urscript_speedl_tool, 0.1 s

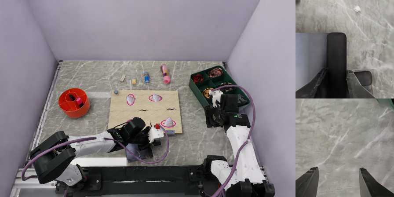R 333 819 394, -3 83 56, 98 -9 18, 43. L 50 891 302, 79 60 11, 16 -3 -99, 20. Camera 972, 3 85 53, 100 -3 0

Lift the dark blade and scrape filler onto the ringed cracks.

speedl(in_tool([-0.002, -0.002, -0.001, 0.00, 0.00, 0.00]), a=5) # right
rq_move(128) # right
speedl(in_tool([0.052, 0.076, 0.171, -0.39, 0.08, 0.31]), a=5) # left
rq_move(255) # left
